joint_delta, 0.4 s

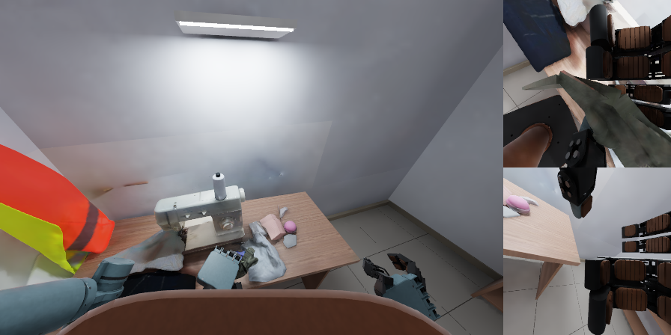R joints 88 -94 34 70 -97 -132 -37, 272 -423 178, 80 0 -60, 2 100 3, 71, tips -75 -65 114, -91 -147 119, -68 -160 116, -14 -82 62, 5 -92 53. L joints -117 -91 11 105 53 -92 117, 276 89 78, -3 21 -98, 100 5 -2, 25, tips -71 81 101, -73 117 109, -49 124 107, -12 81 58, 8 92 54. Torso joints 136. Base. Camera 54 0 711, 84 0 -55, 0 -100 -1

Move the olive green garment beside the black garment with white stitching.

R500500500500500500500502t500500500i500501500m500501500l500500500 L492500495521493490516501t500500500i500500500r500500500l500500500 B500500500
